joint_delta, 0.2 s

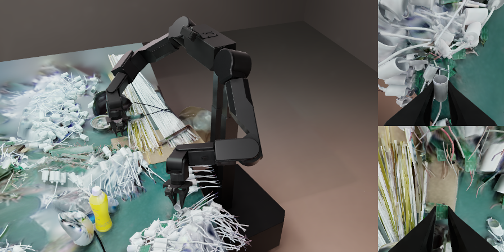R joints -44 38 68 -83 -47 38 68, 513 -175 58, 1 13 -99, 99 -16 -1, 22. L joints 21 -47 -41 95 40 75 -76, 492 428 88, 16 34 -93, 69 -71 -15, 25. Torso joints 40. Base. Camera 990 1416 1217, -40 -72 -56, -88 48 0

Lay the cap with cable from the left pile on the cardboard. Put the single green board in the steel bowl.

R499501499499499500500494 L503500498503497500500494 B500500500
